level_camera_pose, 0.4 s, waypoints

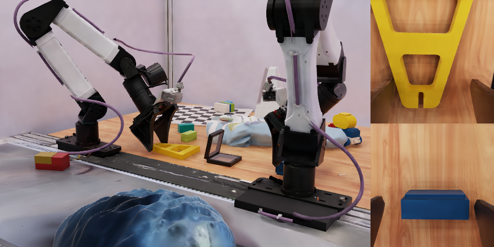R 237 321 1029, -57 74 36, 56 3 82, 86. L -76 341 1199, 53 78 -34, -48 -6 -88, 73. Camera 365, 0 23 97, 100 0 0
R559580507443574536556503582086 L481585550553578466452494412073

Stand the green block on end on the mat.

R548566515436566540554501584086 L486572555550583478475489404073
